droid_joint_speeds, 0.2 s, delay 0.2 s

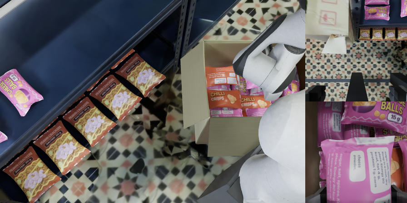R joints -68 83 5 -106 13 193 99, 187 -682 267, 5 -6 -100, -70 71 -8, 61. L joints 1 -38 0 -159 0 120 45, 329 272 868, 0 1 -100, 0 -100 -1, 78. Camera 139 -9 1316, 26 -28 -93, -73 -69 0

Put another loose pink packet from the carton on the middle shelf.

[0.00, -0.01, 0.01, 0.00, 0.04, 0.00, -0.04, 0.23, 0.00, 0.00, 0.00, 0.00, 0.00, 0.00, 0.00, 0.00]
